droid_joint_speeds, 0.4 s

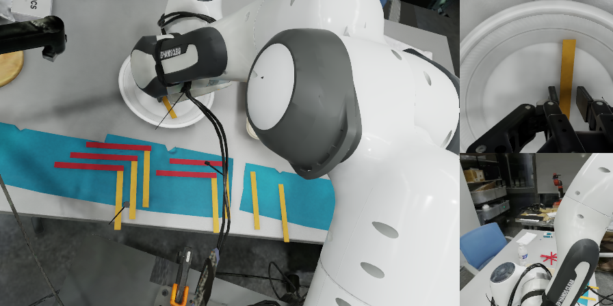R joints 14 52 11 -102 -19 150 -6, 563 271 23, -2 -2 -100, -70 71 0, 27. Camera 53 246 865, 45 -17 -88, 27 -91 31

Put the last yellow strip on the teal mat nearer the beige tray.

[0.00, 0.00, 0.00, -0.01, 0.00, 0.02, 0.00, 0.70]
